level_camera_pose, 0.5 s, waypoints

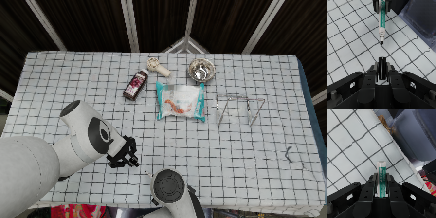R 18 796 4, 0 100 0, -61 -1 -79, 14. L -110 793 100, 44 84 -33, -60 0 -80, 14. Camera 856, 1 93 37, 100 -1 0
R504699251500600500439499421014 L473698275544584467440500420014

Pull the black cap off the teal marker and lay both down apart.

R522699258500600500474500404000 L449698264544584467440500420000
